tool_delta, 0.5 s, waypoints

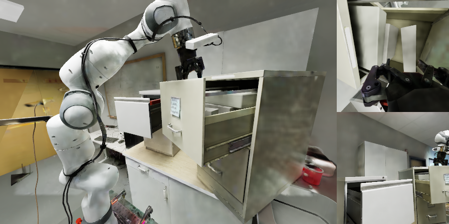R 119 6 564, 27 94 21, -79 34 -51, 87. Camera 734, -1 23 97, 100 5 0

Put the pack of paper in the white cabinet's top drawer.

R498540599455500482501
